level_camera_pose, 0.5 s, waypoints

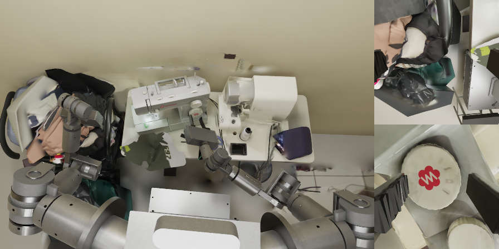R 58 1303 511, -20 35 92, -86 -50 0, 55. L -458 1252 452, 2 100 1, 99 -2 -14, 96. Camera 1458, 1 94 35, 100 -1 0
R515826378480535592414450500055 L385813363502600501599498486096

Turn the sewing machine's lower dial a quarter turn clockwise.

R514826379481536591413450501055
